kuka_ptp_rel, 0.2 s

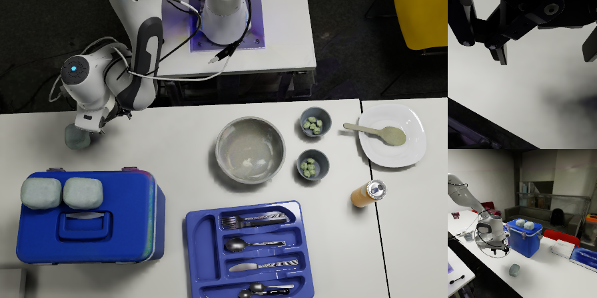R joints -20 15 -20 -138 15 152 -84, 372 -334 99, 2 1 -100, 52 -85 0, 87. Camera 789 0 1248, -28 0 -96, 1 100 -1

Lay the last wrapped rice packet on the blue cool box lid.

PTP_REL {A1 -2.02, A2 2.82, A3 -0.30, A4 4.34, A5 1.65, A6 -2.14, A7 -0.31}
GRIP(87.6)
